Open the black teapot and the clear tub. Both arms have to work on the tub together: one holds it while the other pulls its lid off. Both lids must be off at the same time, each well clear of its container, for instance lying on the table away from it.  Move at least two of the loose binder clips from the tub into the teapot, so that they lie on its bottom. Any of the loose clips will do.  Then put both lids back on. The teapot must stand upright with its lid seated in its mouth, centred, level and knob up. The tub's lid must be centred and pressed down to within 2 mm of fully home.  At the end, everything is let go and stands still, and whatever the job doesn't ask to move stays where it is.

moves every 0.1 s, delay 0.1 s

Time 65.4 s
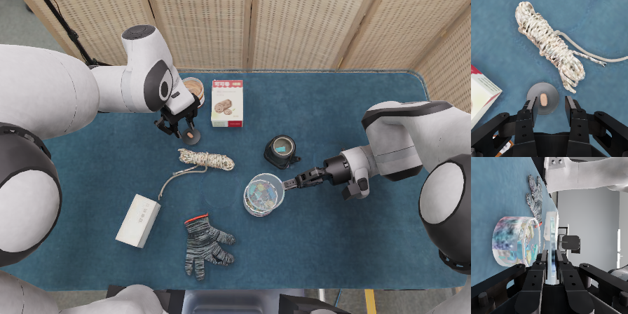C569 R531688301405519475482402495010e575573260 L459696345513597481424497435036e430562265

L509503514500500496500
L509501514500500496500
L509501514500500496500
L509501513500500496500
L509501511499500496500
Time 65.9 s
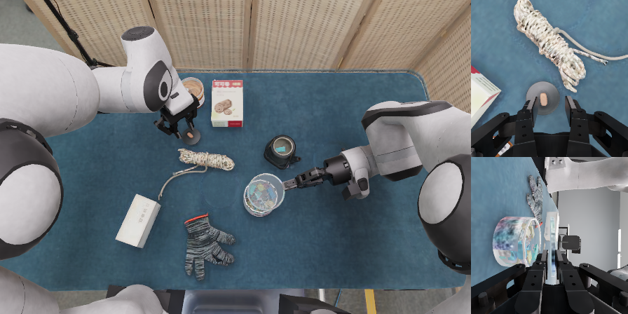C569 R531689300405519475482402495010e575573260 L459697346514597481424498435036e429563266

L507502507
L505502503
L503500500
L501498498
L500497497
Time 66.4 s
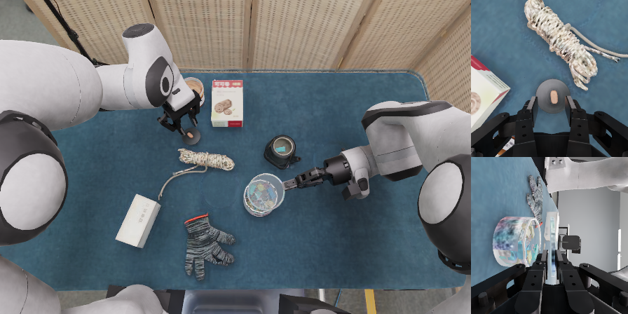C569 R531689300405519475482402495010e575573260 L461698349517597481424501435036e429565269

L499497497
L498497497
L498498497
L498498498
L498498498
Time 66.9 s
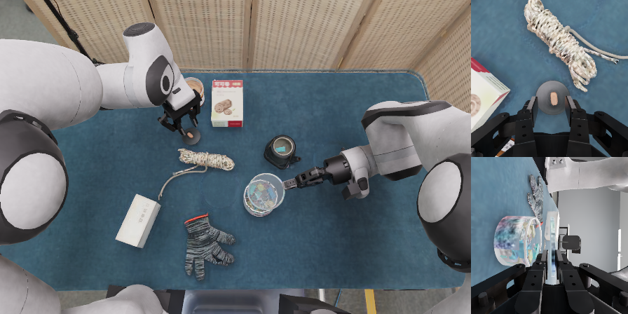C569 R532689301405519475482402495010e575573260 L462698349517596480424500435036e429565269

L498498498
R499498499 L498498498
R499498499 L499498498
R499498499 L499498498
R500498499 L500499498
L500500498
L500501498
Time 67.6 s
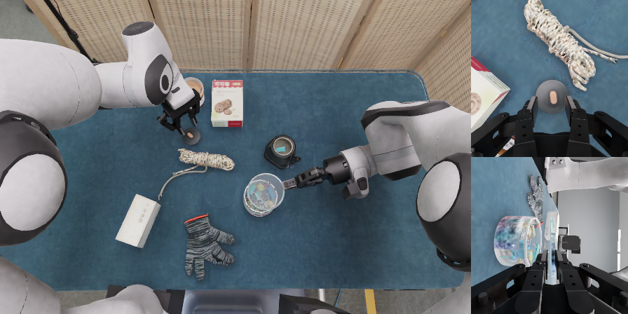C569 R531689301405519474482402495010e575573261 L461697349517596480424500435036e429565269

L500501498
hold
hold
hold
hold
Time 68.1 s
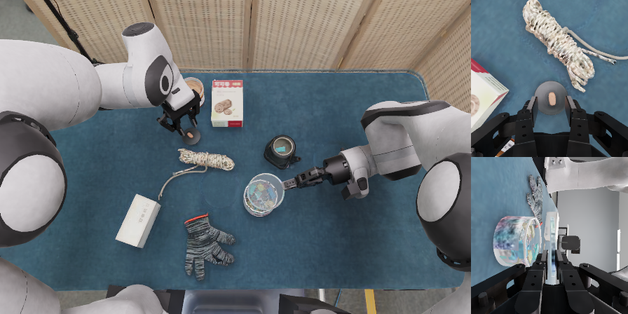C569 R531689301405518474482402495010e575574261 L461697348517596479424500435036e429564269

hold
R497503499 L500505500501498500500
R493507497 L500511498501496500500
R487513495 L500520498501493501500
R481520494 L500527500501490501500
R482523494 L500529502501491501500
R486525496 L500530505501493500500
R491520498 L501524507501495500500
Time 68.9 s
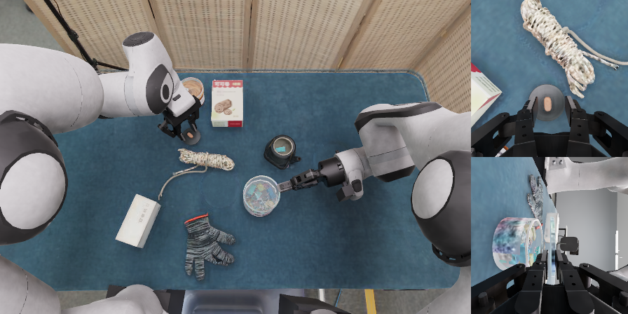C569 R528692300405517473484401495010e574575262 L461702346518596480428499431036e429565270

R495515500 L502518508501496500500
R497510501 L503512508501497500500
R497508502500502498491 L503509508502497500500
R499507503500502498491 L503508508502497500464
R501507503500502497491 L502508507501498501464
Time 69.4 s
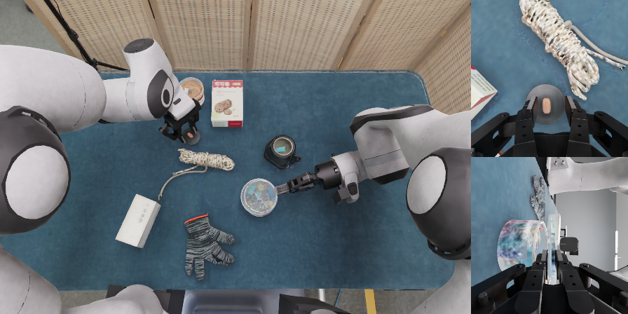C569 R527694299405517473484401495010e574577264 L461705346519596481429500429034e428567272

R503506503 L502507504500499501467
R505506503 L502504504500500500476
R504505502 L501501504500500500486
R504504502 L500501503500500500490
R503504502 L499501502500500500490
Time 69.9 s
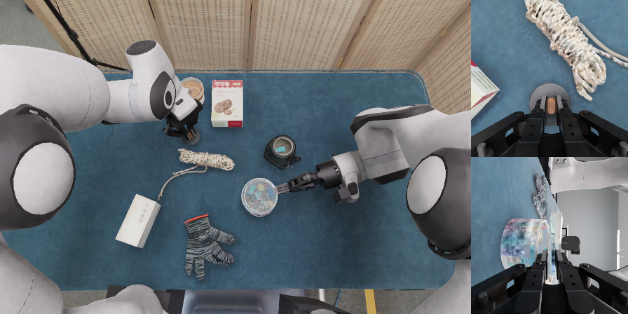C569 R527695299405518474483402495010e574577264 L461707347519597482430500428010e429567273

R503504502 L499501501500500500490
R503504502
R503504502
R502503502
R501503501
